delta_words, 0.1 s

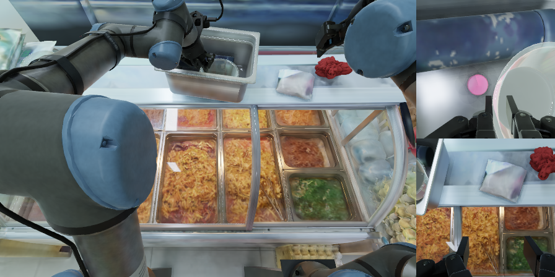R 300 352 437, 0 93 38, 100 0 0, 61. L -17 584 628, 28 94 22, 92 -19 -33, 18. Camera 665, 0 87 49, 100 0 0

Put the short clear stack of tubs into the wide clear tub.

R right 0 open 1 L left 2 up 9 near 2 tipaway 0 open 1
